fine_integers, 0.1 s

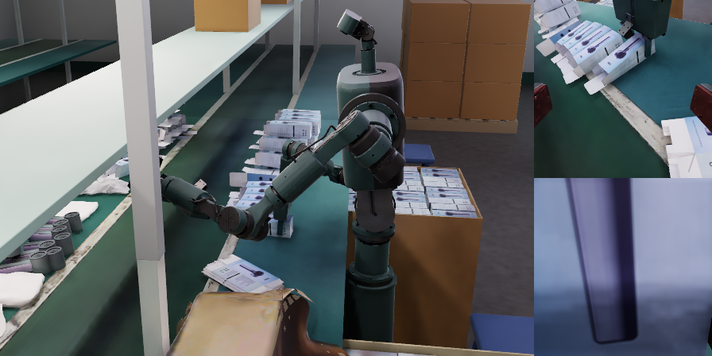R 255 -105 30, 9 -14 -99, -6 -99 13, 59. L 435 125 193, -44 -78 -44, -75 59 -30, 86. Camera 49 1706 857, 13 -93 -34, -99 -14 0
25475,-10495,2980,30017,-783,1417,5890,43524,12484,19337,7538,-20080,8595,8596

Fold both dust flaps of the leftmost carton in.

25556,-9964,4986,30011,-745,1413,5486,43678,12678,19322,7669,-20063,8603,8600
